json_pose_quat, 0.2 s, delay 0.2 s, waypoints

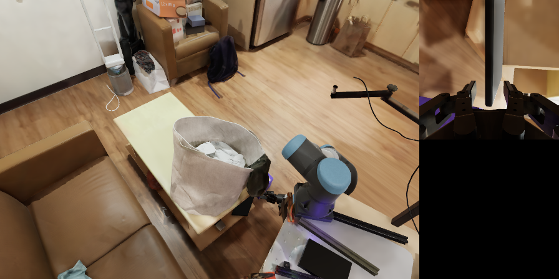R 123 -322 -608, 94 -18 -29, 29 -6 96, 40. Camera 347 519 1032, 11 -61 -79, -98 -18 0
{"arm": {"position": [0.123, -0.322, -0.608], "rotation": [0.459, 0.620, 0.512, 0.378], "gripper": 0.040}}

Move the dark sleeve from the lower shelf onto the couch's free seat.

{"arm": {"position": [0.151, -0.324, -0.625], "rotation": [0.465, 0.619, 0.505, 0.383]}}
